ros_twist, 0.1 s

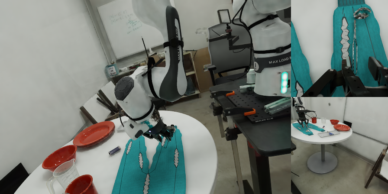R 461 75 47, -10 -49 -87, -98 20 0, 35. Camera 346 679 439, 21 -93 -30, -95 -11 -30

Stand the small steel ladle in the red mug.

twist: {linear: {x: 0.001, y: -0.005, z: -0.024}, angular: {x: 0.00, y: 0.00, z: 0.00}}
gripper: {position: 0.035}
